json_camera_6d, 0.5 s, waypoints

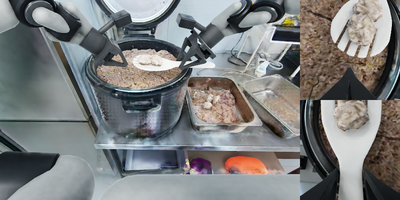R 101 -120 479, -65 56 51, -8 -72 69, 36. L -80 -111 454, 58 34 74, 42 65 -63, 0. Base. Camera 571, 0 -70 -71
{"right": {"position": [0.101, -0.120, 0.479], "rotation": [-0.756, -0.407, -0.513, -0.078, -0.722, 0.687], "gripper": 0.036}, "left": {"position": [-0.080, -0.111, 0.454], "rotation": [0.695, -0.679, -0.238, 0.423, 0.652, -0.629], "gripper": 0.000}, "base": [0.000, 0.000, 0.000]}

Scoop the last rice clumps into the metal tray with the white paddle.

{"right": {"position": [0.123, -0.125, 0.479], "rotation": [-0.760, -0.416, -0.498, -0.049, -0.729, 0.683], "gripper": 0.022}, "left": {"position": [-0.091, -0.109, 0.446], "rotation": [0.665, -0.700, -0.259, 0.447, 0.651, -0.613], "gripper": 0.018}, "base": [0.000, 0.000, 0.000]}
